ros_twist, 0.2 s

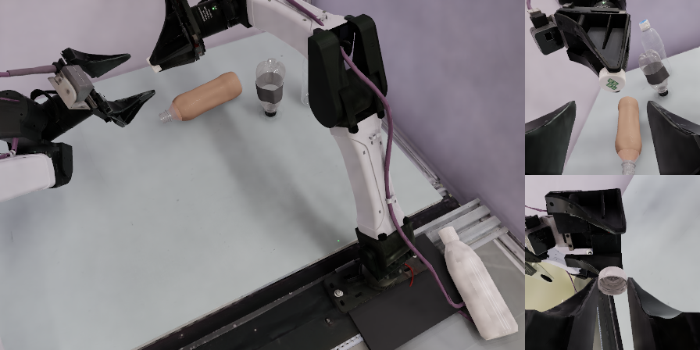R 464 -77 258, 7 98 -17, 49 -18 -85, 28. L 456 -27 245, 11 -96 25, -85 -22 -48, 73. Camera -119 -2 700, 50 -25 -83, -44 -90 0

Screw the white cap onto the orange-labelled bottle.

right_twist: {linear: {x: 0.000, y: 0.000, z: 0.000}, angular: {x: 0.00, y: 0.02, z: -0.01}}
right_gripper: {position: 0.000}
left_twist: {linear: {x: 0.000, y: -0.001, z: -0.002}, angular: {x: 0.00, y: 0.00, z: 0.00}}
left_gripper: {position: 0.074}
